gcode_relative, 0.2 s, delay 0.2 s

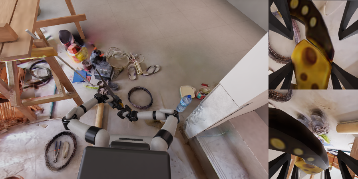R 403 88 235, 68 30 -67, -66 66 -36, 74. L 441 125 252, 7 -43 -90, -66 66 -37, 57. Camera -107 -7 1415, 52 0 -85, 4 -100 3

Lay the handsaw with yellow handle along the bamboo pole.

T1 G91 G1 X-19.5 Y-7.7 Z20.4 A0.2 B0.0 C0.1 S75.1
T2 G91 G1 X0.0 Y0.0 Z0.0 A0.0 B0.0 C0.0 S16.9
